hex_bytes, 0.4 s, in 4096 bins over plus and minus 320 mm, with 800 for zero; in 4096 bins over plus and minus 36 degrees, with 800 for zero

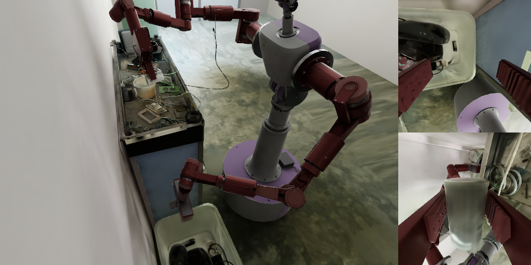R -181 439 770, 31 72 -62, -30 69 66, 38. L -83 961 511, -12 97 22, -28 -24 93, 73. Base. Camera 697, 0 69 73, 100 0 0

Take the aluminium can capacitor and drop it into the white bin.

80880F8007EF80680BFFF80080A7F87E67F97F5385800800800
